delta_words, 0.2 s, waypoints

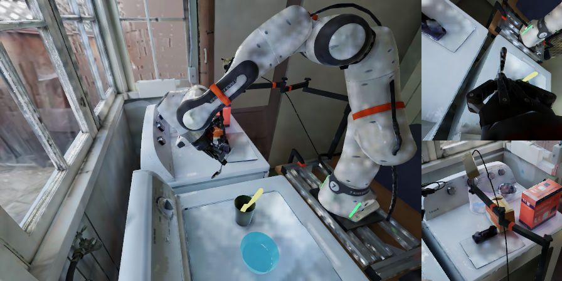R 52 497 588, 61 80 1, 53 -39 -75, 6. Camera 665, 0 55 83, 100 0 0

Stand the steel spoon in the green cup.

R right 52 up 38 near 49 tipaway 15 cw 6 tipright 10 close 6
